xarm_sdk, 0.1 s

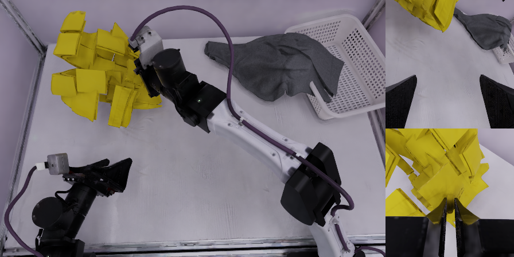R 468 154 231, 71 62 -33, 65 -76 -1, 9. L 255 230 166, 94 -33 -12, -19 -77 61, 88. Camera 35 32 856, 40 0 -92, -3 -100 -1
right.set_servo_cartesian([468.3, 154.0, 231.4, -178.0, -70.4, 38.8])
right.set_gripper_position(86)
left.set_servo_cartesian([254.7, 229.7, 166.1, 101.1, -51.7, 61.8])
left.set_gripper_position(850)

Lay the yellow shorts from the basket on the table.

right.set_servo_cartesian([492.5, 190.3, 273.1, -177.5, -83.2, 41.1])
right.set_gripper_position(0)
left.set_servo_cartesian([254.7, 229.7, 166.3, 101.0, -51.7, 61.8])
